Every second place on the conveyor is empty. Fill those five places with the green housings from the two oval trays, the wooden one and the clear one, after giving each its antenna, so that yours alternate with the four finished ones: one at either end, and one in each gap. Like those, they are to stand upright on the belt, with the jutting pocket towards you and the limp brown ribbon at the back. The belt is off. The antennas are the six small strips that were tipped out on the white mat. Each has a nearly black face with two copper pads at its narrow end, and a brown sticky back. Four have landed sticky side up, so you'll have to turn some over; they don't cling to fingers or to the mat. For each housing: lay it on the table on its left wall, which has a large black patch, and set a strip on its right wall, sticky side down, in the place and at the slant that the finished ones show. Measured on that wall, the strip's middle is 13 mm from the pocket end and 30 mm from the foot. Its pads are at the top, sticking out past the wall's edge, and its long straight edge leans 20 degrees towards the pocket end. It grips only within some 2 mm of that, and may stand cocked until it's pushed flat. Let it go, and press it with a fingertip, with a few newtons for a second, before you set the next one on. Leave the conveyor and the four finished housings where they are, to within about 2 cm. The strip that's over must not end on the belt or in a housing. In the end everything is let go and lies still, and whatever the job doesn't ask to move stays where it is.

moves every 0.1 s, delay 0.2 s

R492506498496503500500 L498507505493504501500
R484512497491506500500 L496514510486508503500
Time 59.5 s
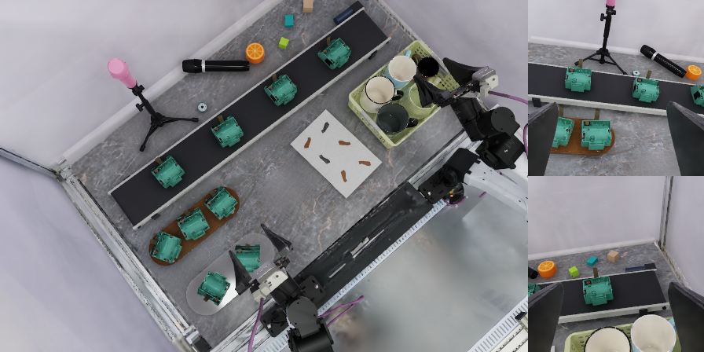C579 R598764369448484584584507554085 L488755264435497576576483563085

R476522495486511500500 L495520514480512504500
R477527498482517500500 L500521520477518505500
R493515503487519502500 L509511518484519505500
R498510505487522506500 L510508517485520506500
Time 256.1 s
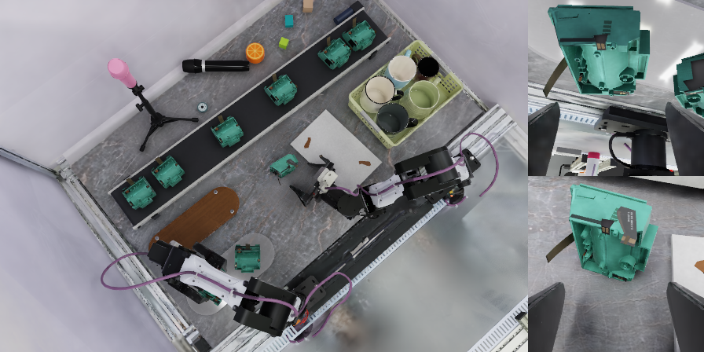C579 R523839316421514560561498580083 L463834236509598483552510585082

L497497500
L499498500
L499498501
L500498500
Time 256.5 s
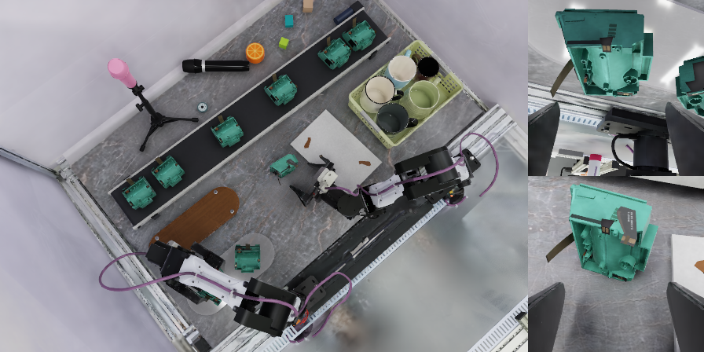C579 R523839316421514560561498580083 L462833236508598484552510585082

L500498500
hold
hold
hold
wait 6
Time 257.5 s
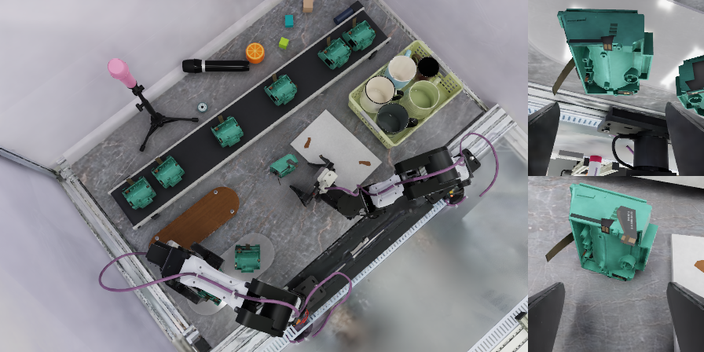C579 R523839316422515560561497580083 L462833236507599484552510585082

R496500500500498500500
R492501501499497501500
R487501504498497501500
R483500505498497502500
R480497505498497503500
R481497503499497503500
R483498502499497502500
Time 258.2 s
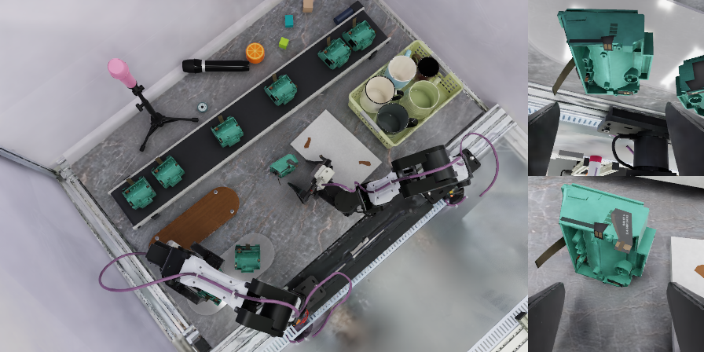C579 R521841319422515560561498579083 L462833236507599484552510585082

R486497501499497502500
R487495502500498502500
R489495503
R489496504501500501500
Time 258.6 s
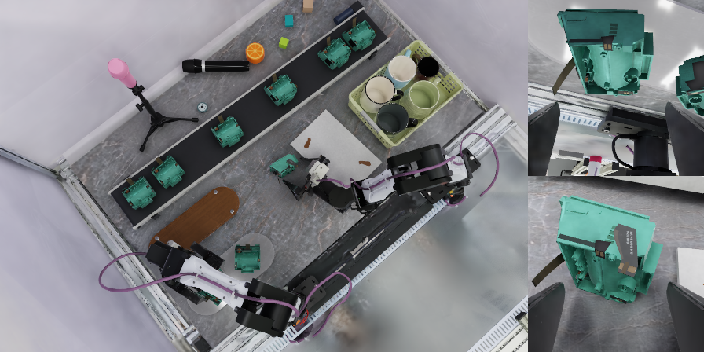C579 R517842321421515560560499580083 L462833236507599484552510585082

R491497503
R492496500
R495496499
R496497498
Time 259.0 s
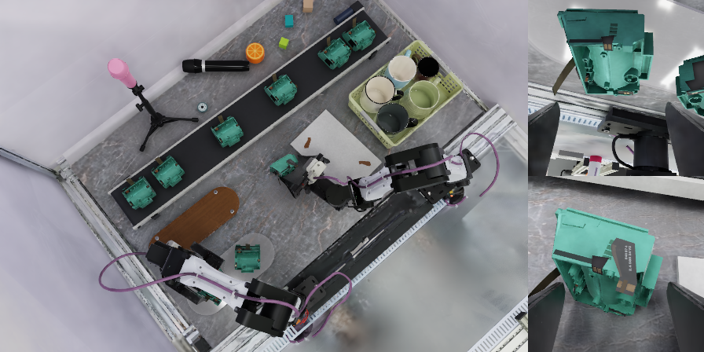C579 R516842323422515561561499579083 L462833236507599484552510585082

R496496498
R496497498
R496497498
R496497498
R498498498
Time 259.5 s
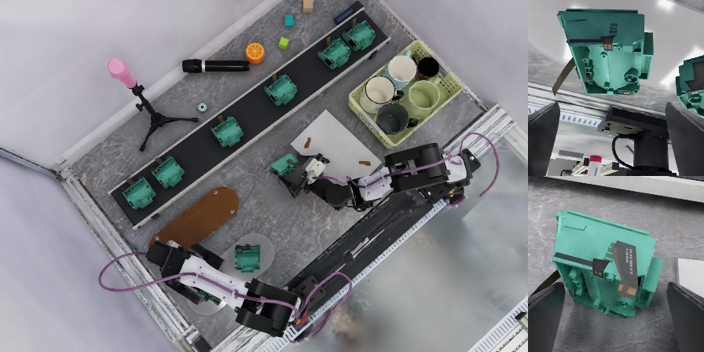C579 R515841323422515561561499579083 L462833236507599484552510585082

hold
hold
hold
R500500500499500501462
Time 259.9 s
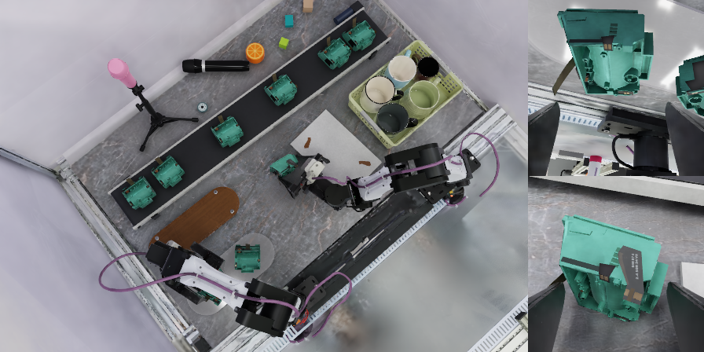C579 R514841322421514560561499580083 L462833236507599484552510585082

R500500500499500500462
R500500500499500501472
R500500500499500501476
R500500500500500500476
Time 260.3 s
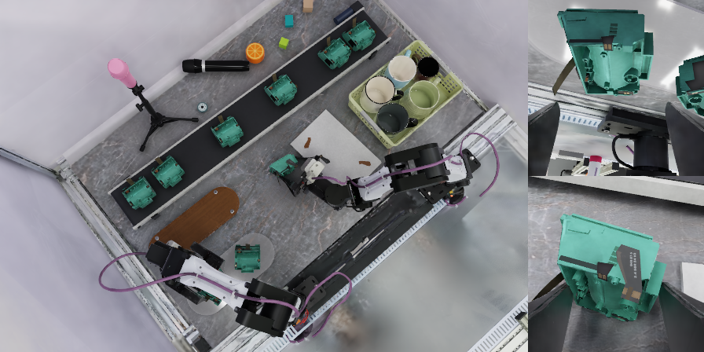C579 R514841322421514560560499580070 L462833236507599484552510585082

R500500500500500500476
R500492500499500500490
R500485500
R500478502492505501490
R499471504485509502490
R498466508479513504490
R497462513476517506490
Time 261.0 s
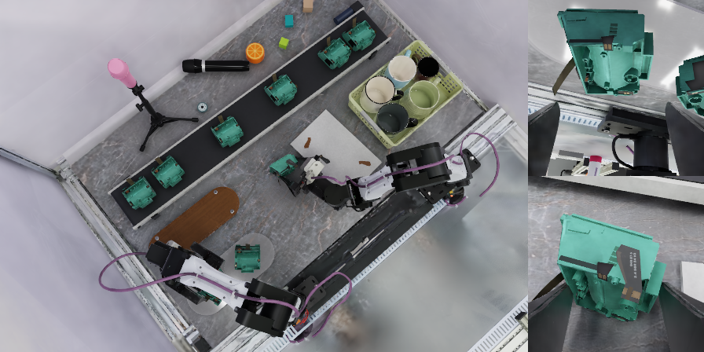C579 R514840322422517560561500579070 L462833236507599484552510585082

R499467519475519505490
R501474522475519503490
R504479523475519502490
R504481522475519502490
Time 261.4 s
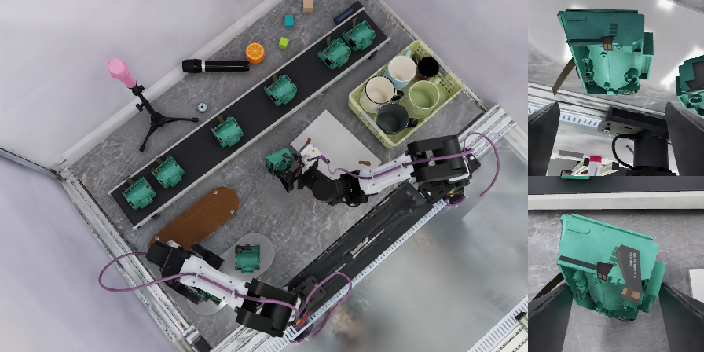C579 R510831324428528564569519570070 L462833236507599484552510585082

R503480521475518502490
R502478519475517503490
R501478519475516504490
R502480519475516503490
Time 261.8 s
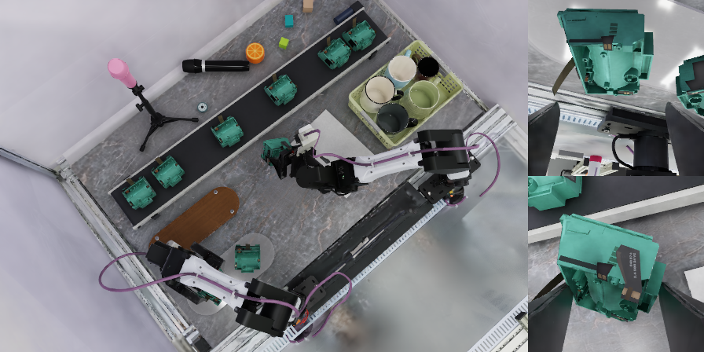C579 R508828331440542568580534550070 L462833236507599484552510585082

R502483519475516503490
R501487519474516502490
R501495518474516501490
R501503518474515498490
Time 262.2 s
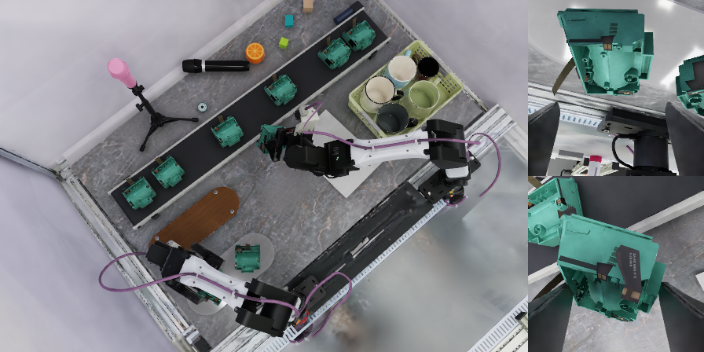C579 R506820338447555565583548527070 L462833236507599484552510585082

R502508517474515497490
R501507516474514498490
R501504516474515499490
R500503516474515499490
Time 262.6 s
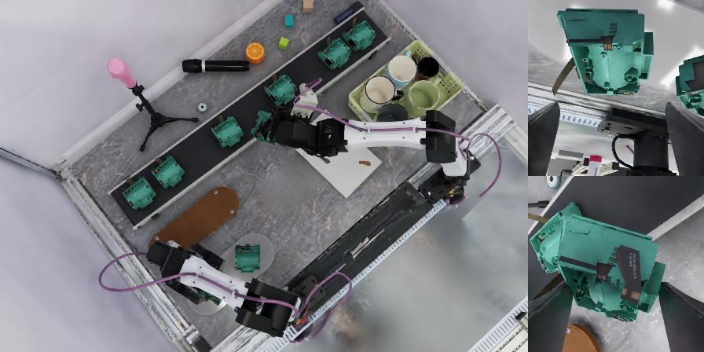C579 R503818346455569557584554502070 L462833236507599484552510585082

R499503516474515499490
R499505515474515499490
R501509513474514499490
R501512512474514498490
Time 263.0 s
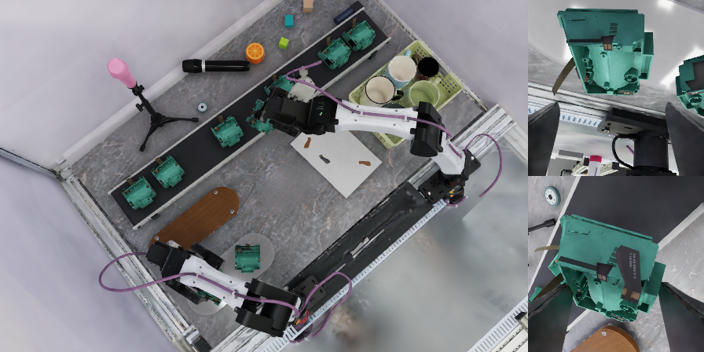C579 R499817353460580546581554476070 L462833236507599484552510585082

R501515510473514498490
R499517509473515499490
R502524503474514498490
R504527498476512497490
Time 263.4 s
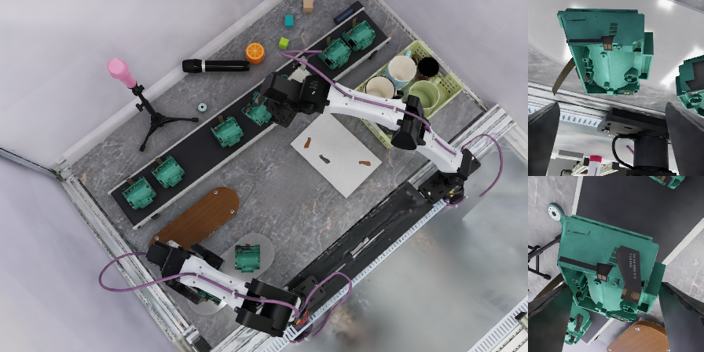C579 R495819360463588531574548453070 L462833236507599484552510585082

R506521494482509497490
R504517494488505498490
R502513493494503499490
R501513495497501499490
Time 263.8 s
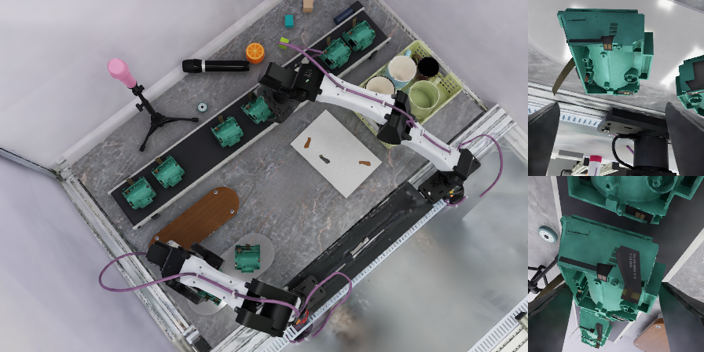C579 R495827363467593518568536436070 L462833236507599484552510585082

R501511497
R498501499
R496499500
R497500500
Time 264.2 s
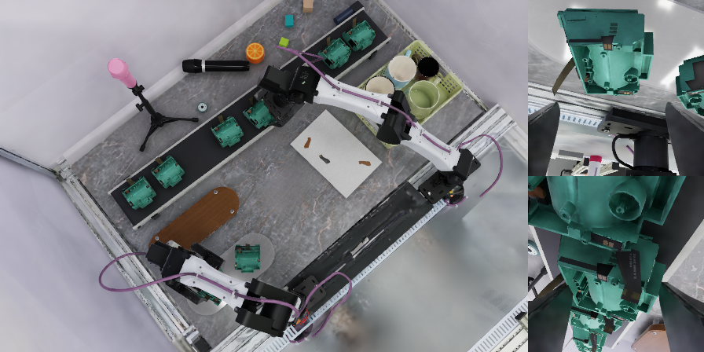C579 R496833361470594514568531434070 L462833236507599484552510585082

R496503500
R496504500
R496503500
R496503500
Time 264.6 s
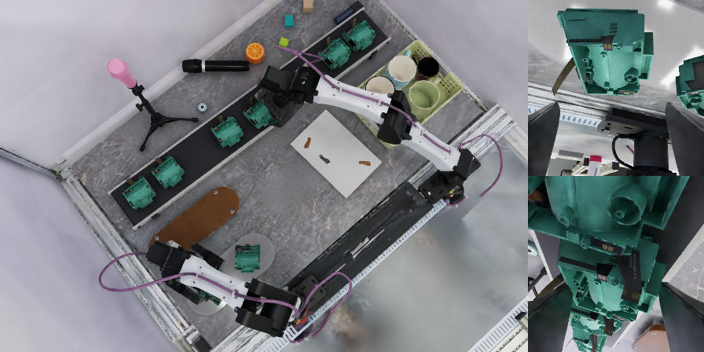C579 R496834361470594513568531433070 L462833236507599484552510585082

R496503500
R496503500
R496503500
R496503500
